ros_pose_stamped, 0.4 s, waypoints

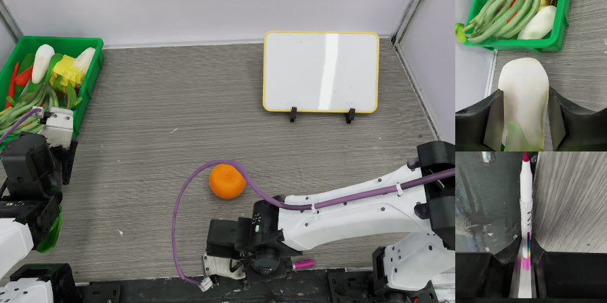R 49 -107 13, -1 -1 -100, 99 12 -1, 9. L 278 372 112, 85 35 -40, 12 -86 -50, 43. Camera -120 -3 723, 54 -2 -84, -5 -100 -1
right_pose: {position: {x: 0.0495, y: -0.1066, z: 0.0128}, orientation: {x: 0.664, y: 0.748, z: -0.006, w: 0.001}}
right_gripper: {position: 0.0088}
left_pose: {position: {x: 0.2778, y: 0.3724, z: 0.1124}, orientation: {x: -0.833, y: 0.074, z: -0.486, w: 0.254}}
left_gripper: {position: 0.0432}

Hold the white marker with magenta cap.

right_pose: {position: {x: 0.0595, y: -0.1071, z: 0.0628}, orientation: {x: 0.666, y: 0.746, z: -0.008, w: 0.001}}
right_gripper: {position: 0.0000}
left_pose: {position: {x: 0.2899, y: 0.3738, z: 0.0864}, orientation: {x: -0.815, y: 0.069, z: -0.511, w: 0.266}}
left_gripper: {position: 0.0000}
